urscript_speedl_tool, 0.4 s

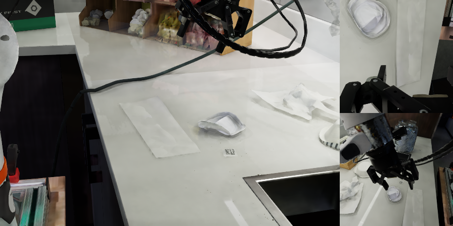R 58 234 921, -40 90 -14, -86 -43 -28, 88. Camera 395, 0 38 92, 100 0 0

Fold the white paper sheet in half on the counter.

halt
